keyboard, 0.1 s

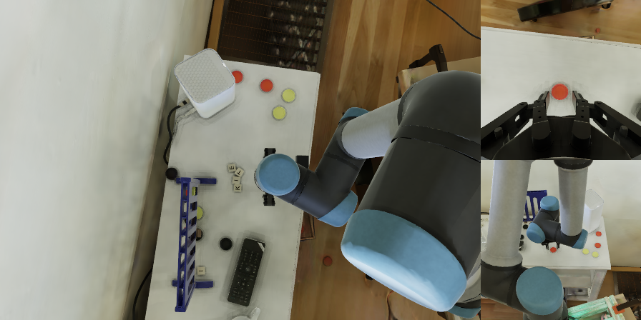R 69 1057 26, 0 100 0, -2 0 -100, 40. Camera 1088, 0 100 7, 100 0 0

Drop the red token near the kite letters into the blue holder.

> f1
